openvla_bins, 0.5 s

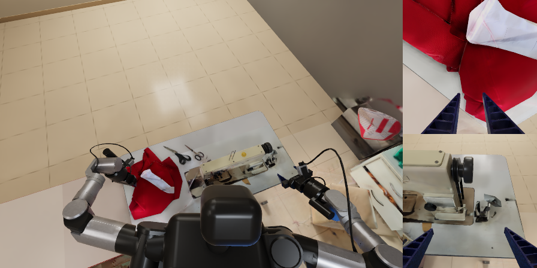R 456 198 1072, -33 -37 87, 91 -35 20, 103. L -395 295 1161, 18 51 84, 96 11 -26, 34. Camera 1290, 1 -48 -88

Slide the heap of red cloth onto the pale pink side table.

128 128 128 128 128 128 255 123 141 127 126 129 117 85
